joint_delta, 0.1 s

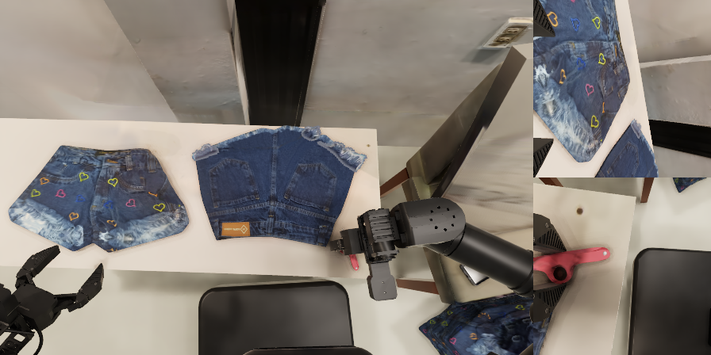R joints -39 -63 62 -125 32 -36 87, 264 -185 12, 0 0 -100, -9 100 0, 37. L joints 35 9 62 -135 5 37 -75, 264 447 118, 75 -31 -59, -39 -92 -1, 108. Camera 215 27 913, 26 -1 -97, -4 -100 0

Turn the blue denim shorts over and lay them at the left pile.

R500499500500500500499463
